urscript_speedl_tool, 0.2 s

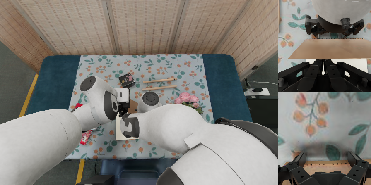R 8 870 216, -10 99 0, 3 1 -100, 85. L -74 760 238, 35 94 0, 3 -1 -100, 1. Camera 878, -1 91 41, 100 1 0

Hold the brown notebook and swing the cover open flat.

speedl(in_tool([-0.002, -0.007, 0.006, 0.00, 0.00, 0.00]), a=5) # right
rq_move(1) # right
speedl(in_tool([0.001, 0.001, 0.002, 0.00, 0.01, 0.00]), a=5) # left
rq_move(254) # left
